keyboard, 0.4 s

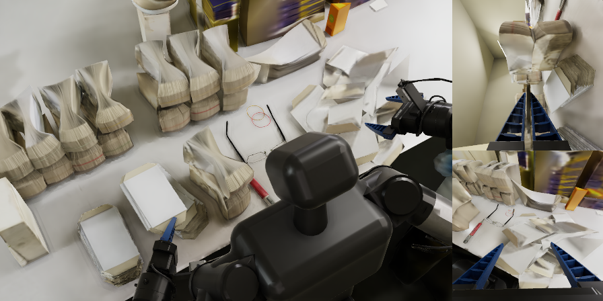R 414 1486 875, -65 59 48, 62 4 78, 101. L -134 1528 574, 24 9 97, -2 100 -9, 9. Camera 1667, 0 89 45, 100 0 0

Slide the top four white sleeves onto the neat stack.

L> a48 f27 s38 e1 j1 x9
